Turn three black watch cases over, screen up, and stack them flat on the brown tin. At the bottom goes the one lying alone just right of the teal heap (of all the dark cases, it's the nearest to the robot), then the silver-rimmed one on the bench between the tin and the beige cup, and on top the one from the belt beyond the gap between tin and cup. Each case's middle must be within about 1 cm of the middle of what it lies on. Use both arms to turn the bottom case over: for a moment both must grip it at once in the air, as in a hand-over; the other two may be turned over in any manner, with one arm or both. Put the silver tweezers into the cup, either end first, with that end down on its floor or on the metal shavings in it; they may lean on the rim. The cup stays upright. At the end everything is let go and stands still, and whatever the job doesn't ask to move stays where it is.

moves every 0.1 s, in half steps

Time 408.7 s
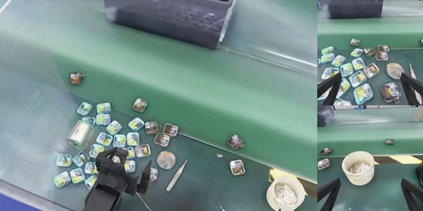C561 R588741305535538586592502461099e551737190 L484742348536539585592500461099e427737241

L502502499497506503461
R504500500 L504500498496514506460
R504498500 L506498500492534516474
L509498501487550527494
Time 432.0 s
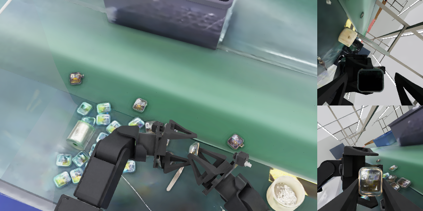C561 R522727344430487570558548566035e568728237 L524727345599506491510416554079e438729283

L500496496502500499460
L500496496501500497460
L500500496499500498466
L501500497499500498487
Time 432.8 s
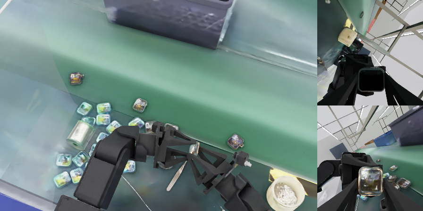C561 R522727344430488570558548566047e568727237 L524727345599506491509416553042e438729283

R507500495501500502516 L498500501
R511500491 L493502503
R521500487499500498500 L481506508504502505490
R529500482500498494500 L473512513510502509490
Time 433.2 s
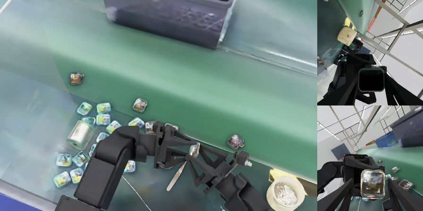C561 R522725344429486569556548568055e570727237 L523727345599506490510415552042e437728284

R530506479507488480500 L452520520530506527490
R536518477512480465500 L437524519547512541490
R527528491517470446483 L427518517560518551490
R508532499521460435483 L426510515565520553490
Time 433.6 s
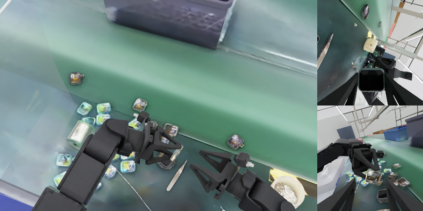C561 R523726339415500552551522583043e578720242 L511734347591539490540411520042e424723289

R499536503521456431491 L434502512567522553490
R501542502522456428500 L433504510567522553490
R501542497522456428500 L434506508567524553490
R500538496523456430500 L432504508566522551490
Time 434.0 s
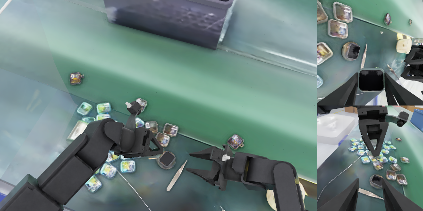C561 R520733339411537526522485597037e584704259 L498738348568573505571435473042e409713294

R496536495525452429500 L435504509566522551490
R488532492526450427500 L435506505564522552490
R484528493527450428500 L444506501556522548490
R470526491528446430500e470416569 L452506498551520546490
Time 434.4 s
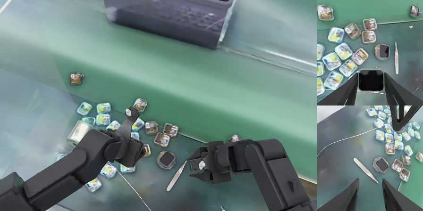C561 R520741338435575510477468592037e584687272 L485741351541585534581484443042e399704296

R465526493528444430500e454420568 L470504499534514529490
R474528494529444428500 L485500495516508513490
R475528493526446431500 L487496505507502508490
R474528489525446429500 L489498505
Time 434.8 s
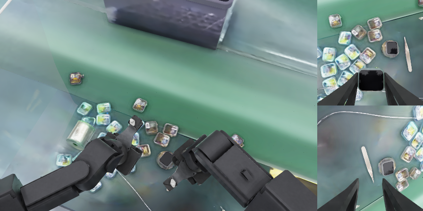C561 R516747338477597510431476568037e573675284 L484741350535584542578498438042e397702297

R480528493525452434500 L490498508
R480530493522456443500 L489496509
R491536495514468460500 L489496509
R498538496508480473500e453492513 L489496509
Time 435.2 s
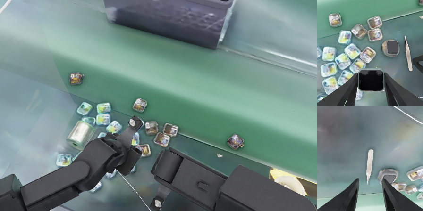C561 R511753336506598521410496544037e559670290 L483741350535584542578499438042e397702297

R510534503507492484500 L492496507
R515532505503500490500 L497496508
R515528505 L498496505
R508528499 L497498503
